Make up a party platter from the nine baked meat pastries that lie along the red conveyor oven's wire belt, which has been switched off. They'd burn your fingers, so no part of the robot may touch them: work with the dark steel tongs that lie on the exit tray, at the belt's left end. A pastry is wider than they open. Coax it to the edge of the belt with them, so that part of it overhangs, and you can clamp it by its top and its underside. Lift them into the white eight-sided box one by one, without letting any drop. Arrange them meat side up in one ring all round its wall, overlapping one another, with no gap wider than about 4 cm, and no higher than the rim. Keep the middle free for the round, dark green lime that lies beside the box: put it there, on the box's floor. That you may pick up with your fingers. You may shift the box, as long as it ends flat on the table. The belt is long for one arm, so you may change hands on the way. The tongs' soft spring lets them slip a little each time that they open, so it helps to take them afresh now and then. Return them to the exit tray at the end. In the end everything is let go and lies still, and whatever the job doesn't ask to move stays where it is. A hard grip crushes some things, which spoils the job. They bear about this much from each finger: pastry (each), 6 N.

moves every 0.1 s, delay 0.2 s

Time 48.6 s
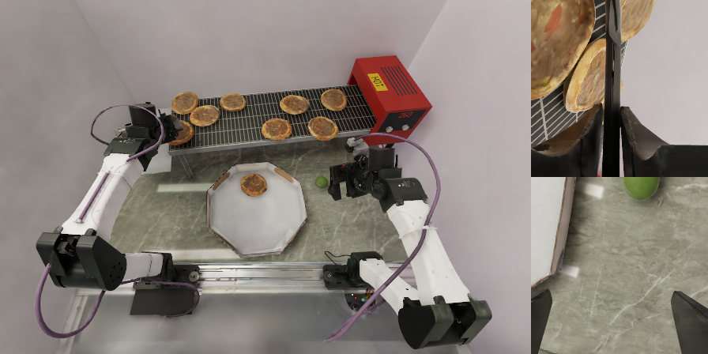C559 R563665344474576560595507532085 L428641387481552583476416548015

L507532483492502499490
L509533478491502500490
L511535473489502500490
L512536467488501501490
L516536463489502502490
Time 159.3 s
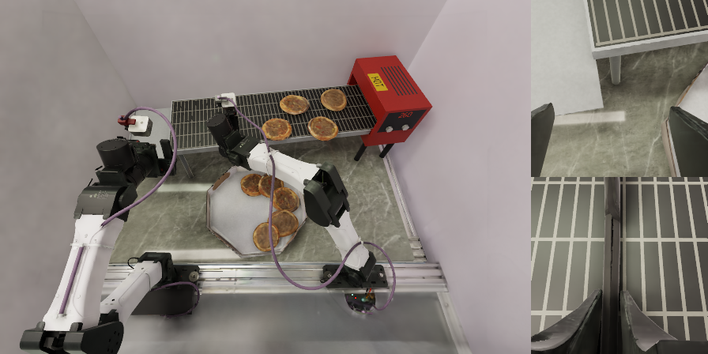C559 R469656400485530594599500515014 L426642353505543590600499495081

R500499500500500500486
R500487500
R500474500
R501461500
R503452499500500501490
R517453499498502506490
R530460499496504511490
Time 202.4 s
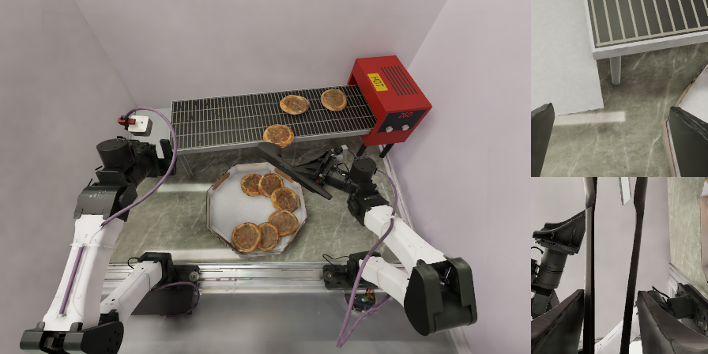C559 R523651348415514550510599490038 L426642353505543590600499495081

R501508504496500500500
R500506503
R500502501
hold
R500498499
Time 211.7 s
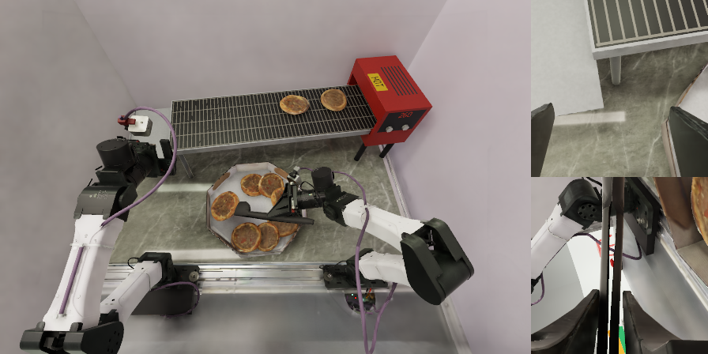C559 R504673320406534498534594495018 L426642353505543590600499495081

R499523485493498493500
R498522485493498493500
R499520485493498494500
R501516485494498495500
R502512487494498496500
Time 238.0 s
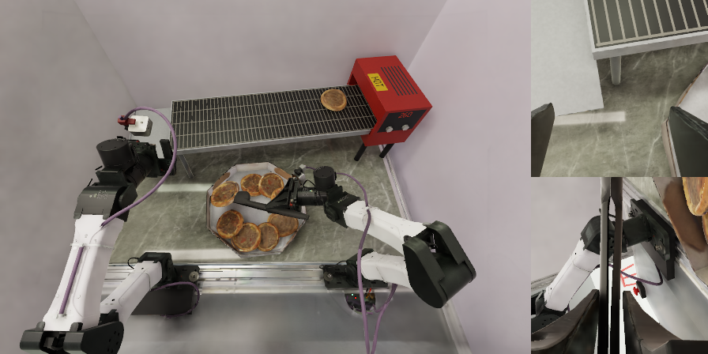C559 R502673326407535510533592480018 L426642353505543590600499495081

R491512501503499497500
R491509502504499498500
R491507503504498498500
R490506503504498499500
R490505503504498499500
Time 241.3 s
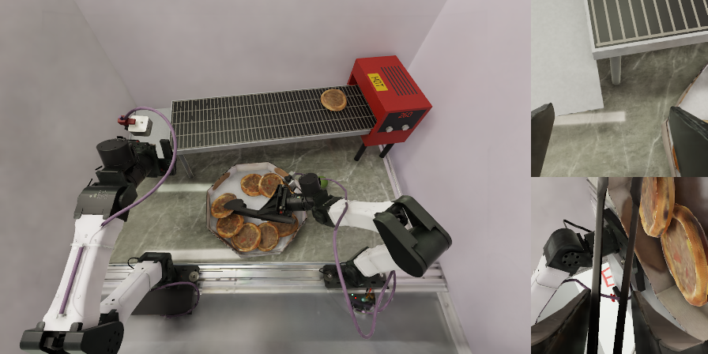C559 R500686326409541510539591483030 L426642353505543590600499495081

R529505482
R530505480496500498500
R528500479496499500494
R524494479496499502494
R518484486497500504489
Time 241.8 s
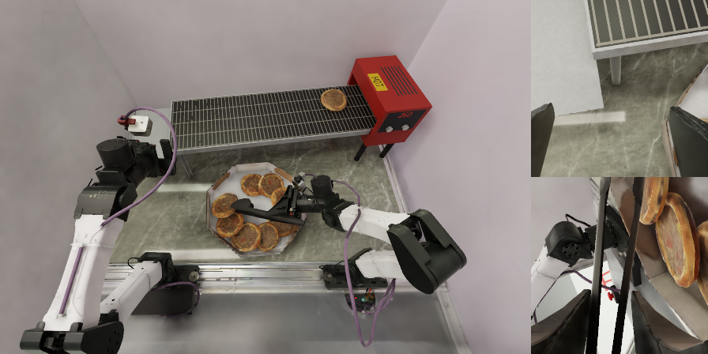C559 R507682325408537513536593488028 L426642353505543590600499495081

R513476493497502504493
R508469503498505502491
R504461514498508500495
R501453523499511498492
R502454528498514497494
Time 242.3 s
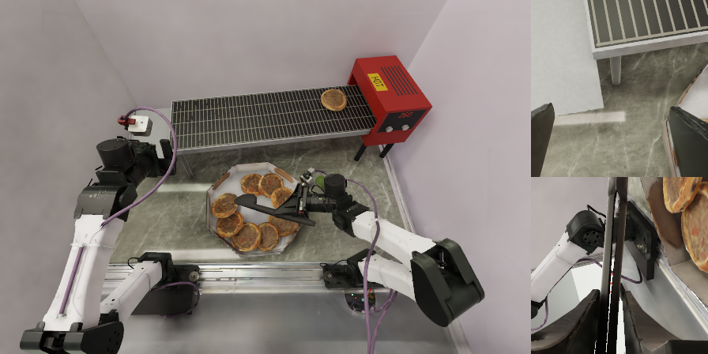C559 R509668325406529516529596496015 L426642353505543590600499495081

R506459529496518495493
R510463529494520494493
R514464530493522494490
R516464530493523494490
R520467533491525493490
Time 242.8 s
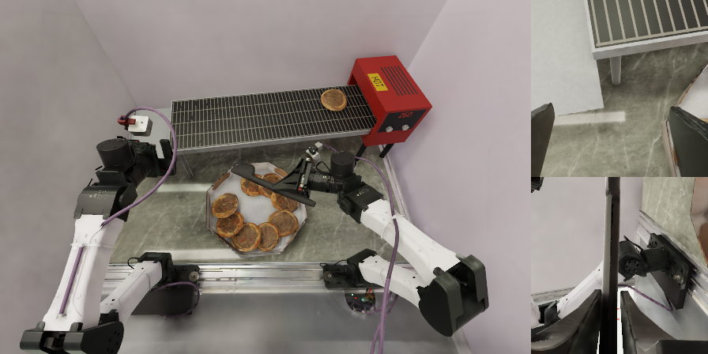C559 R508644335409526531528596501014 L426642353505543590600499495081

R522469534490527493490
R526475538488528492490
R528483541486530492490
R531492545484530492490
R532496546484531492490
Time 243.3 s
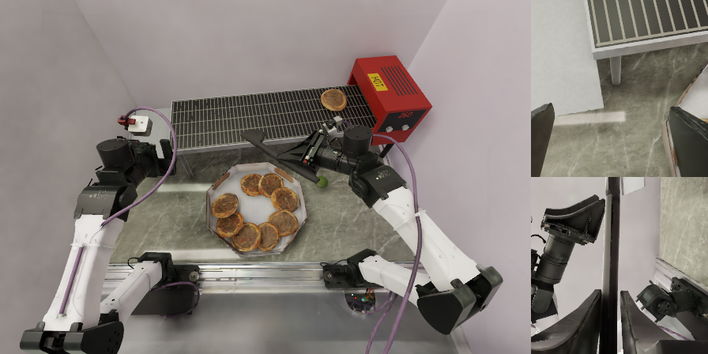C559 R512623347420528553530595495014 L426642353505543590600499495081

R533499546485530492490
R534502546486529493490
R530507535487524494490
R531509536488523495490
R531509536488523495490
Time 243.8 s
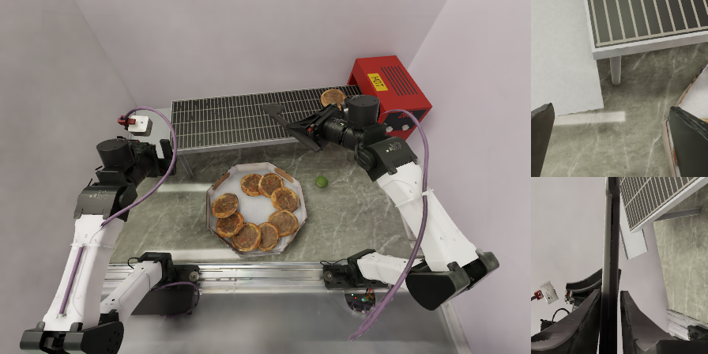C559 R520615363440538570532592478014 L426642353505543590600499495081

R528508534490521496490
R530509537490521496490
R531511537490521496490
R530510535491520497490
R531511537492520497490
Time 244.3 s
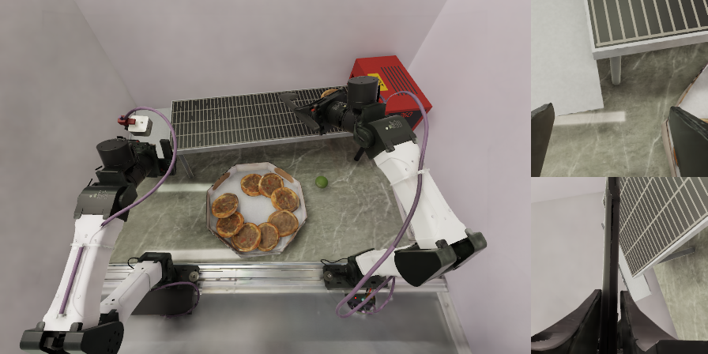C559 R526614376454545577531589466014 L426642353505543590600499495081

R533512538492520497490
R532511536492519497490
R533512539493519498490
R534514538493519498490
R533514536493518499490
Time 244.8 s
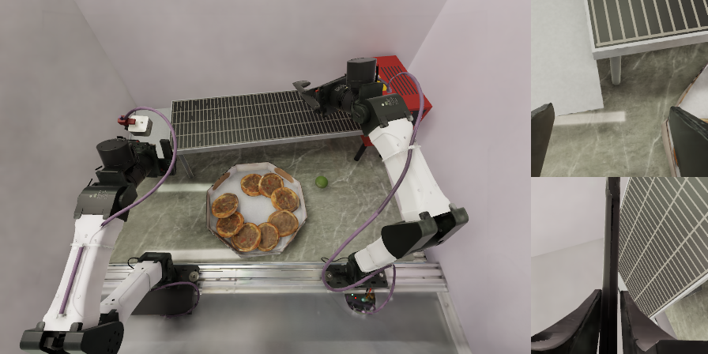C559 R532614391469548582527587459014 L426642353505543590600499495081

R535515537494518499490
R536516537494518499490
R535515535495518499490
R536515537496517500490
R537517537496517500490
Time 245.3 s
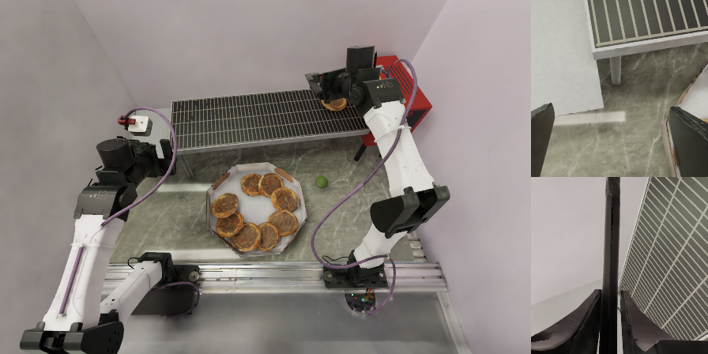C559 R540615406481550585521586454014 L426642353505543590600499495081

R537516536497516500490
R536516533497516500490
R532515526497514500490
R528512521497512501490
R526510516498511501490
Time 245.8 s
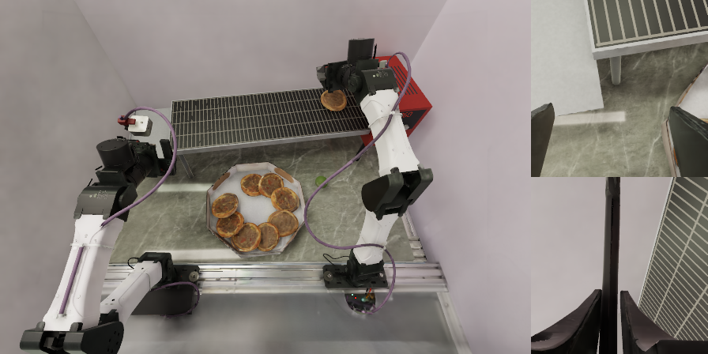C559 R548619420490549586515587452014 L426642353505543590600499495081

R525510513497511501490
R523511509497510500490
R521509509497509500490
R521510508497509500490
R521510508497509500490
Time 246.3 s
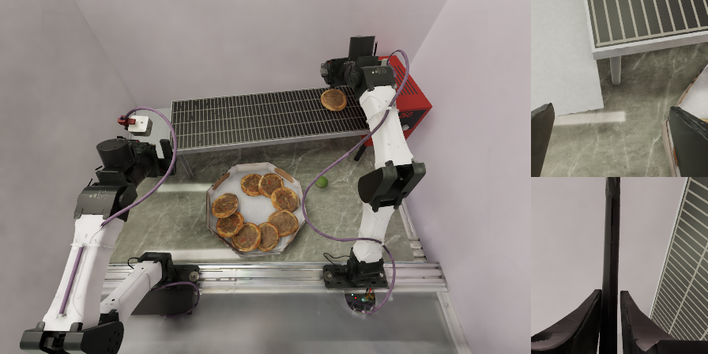C559 R551619425494548587512587453014 L426642353505543590600499495081

R522512508496509500490
R521512508496509500490
R520511506496508500490
R518512502496508500490
R517512500495508500490
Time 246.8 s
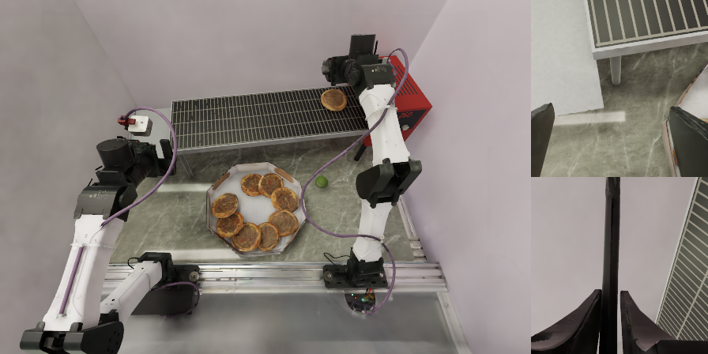C559 R552619429495547588511588454014 L426642353505543590600499495081

R517511499496507500490
R516511499496507500490
R516511499496507500490
R515511499496507500490
R511510498496505500490
R505507497497503500490
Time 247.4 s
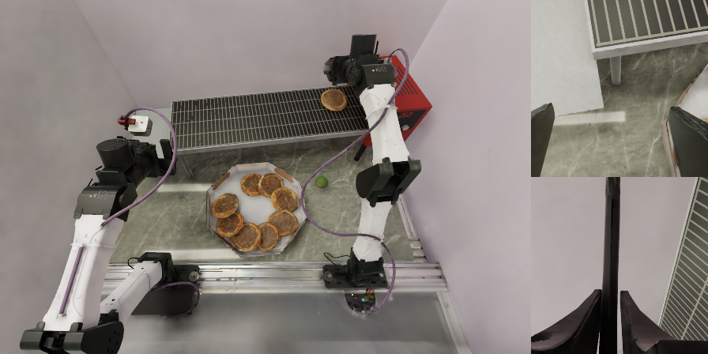C559 R555620429499548588508587452014 L426642353505543590600499495081

R501503497
R499500498
R498496498
R498494498
R498494499
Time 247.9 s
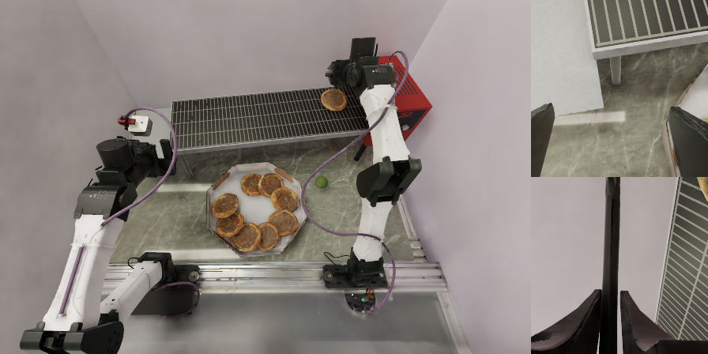C559 R557624429502552586507585448014 L426642353505543590600499495081

R498494499
R498494499
R498494499
R498494499
R499494499
R499494499
R500494499
R499494499
R500494499
R499494499
R500494499
R499495499
R500496500
R500497500
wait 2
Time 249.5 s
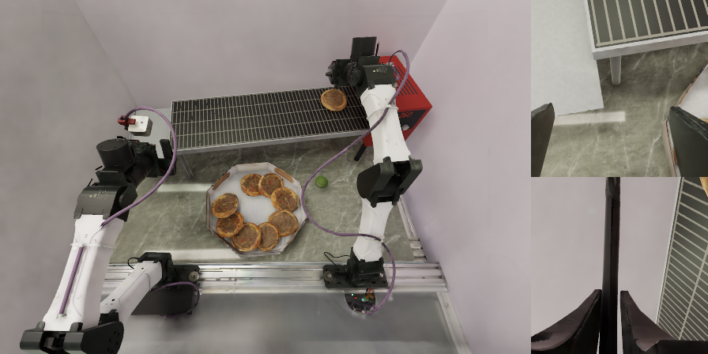C559 R557622429502551586507586449014 L426642353505543590600499495081

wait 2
R498510502498499499490
R498520504495499499490
R498530506493499499490
R498540508490499498490
R497551509488499498490
R497560511485499498490
R497565510484499497490
R497568509483499497490
R498564506483499497490
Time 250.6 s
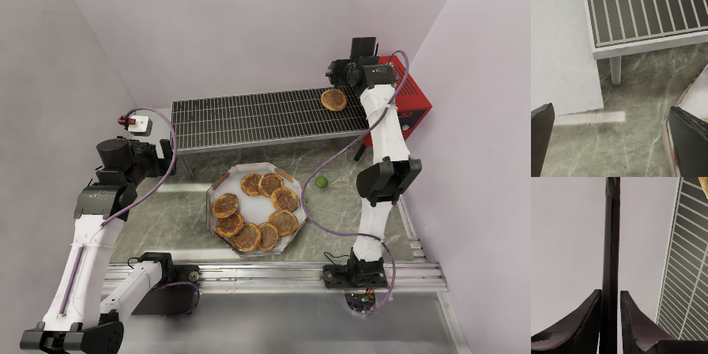C559 R557626430502553585507584447014 L426642353505543590600499495081

R498560503484499497490
R499554497484499497490
R499547492484499497490
R500542487484499497490
R501538483484499497490
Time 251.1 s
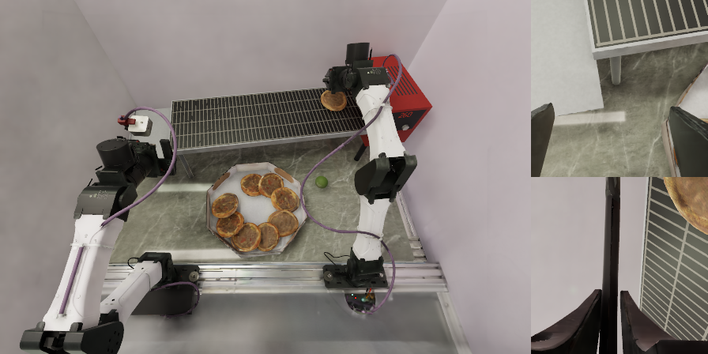C559 R557633430503559581508580441014 L426642353505543590600499495081

R501532480485499497490
R501527478486499497490
R502522475486499497490
R503518472486499497490
R504517468485499497490
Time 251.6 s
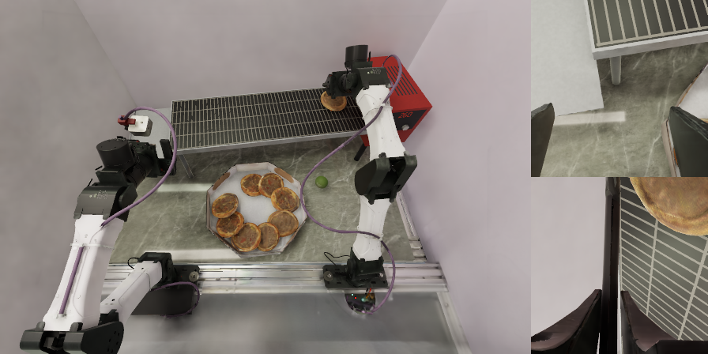C559 R558636425503565576508575435014 L426642353505543590600499495081

R504516464485499497490
R505516461484499497490
R505515458483499497490
R505518458482499497490
R505523460481499497490
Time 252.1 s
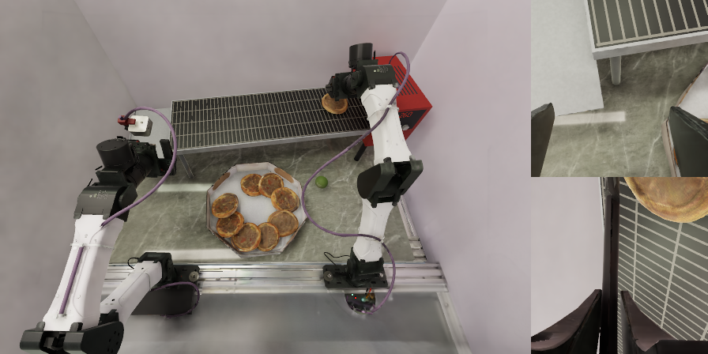C559 R559632416504570571509571430014 L426642353505543590600499495081

R506526460481499497490
R506529458481498496490
R506530454481498496490
R506530453481498496490
R506529453482499497490
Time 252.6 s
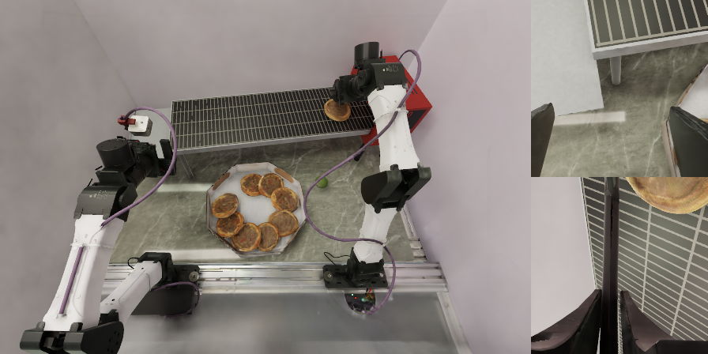C559 R559630407504574567510567426014 L426642353505543590600499495081

R507529454483499497490
R507527458485499497490
R507524461487499497490
R506524469488499497490
R506523476490499498490
